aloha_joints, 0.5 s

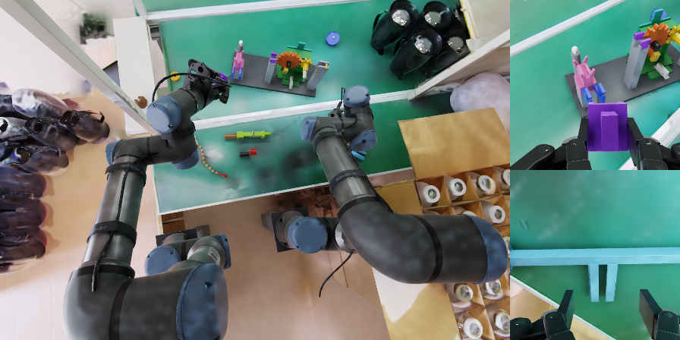R joints -101 -93 -127 -63 66 -62, 308 -547 77, -29 -36 -88, 80 -60 -1, 60. L joints -91 -90 -124 -13 61 27, 548 -35 262, 58 -49 -65, -64 -76 0, 34. Camera 140 -14 994, 13 -11 -99, -18 -98 8
[-1.584, -1.568, -2.171, -0.231, 1.070, 0.468, 0.39, -1.768, -1.630, -2.217, -1.104, 1.145, -1.088, 0.68]

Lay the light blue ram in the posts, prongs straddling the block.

[-1.584, -1.568, -2.171, -0.231, 1.070, 0.468, 0.00, -1.830, -1.739, -2.302, -0.869, 1.131, -1.164, 0.69]
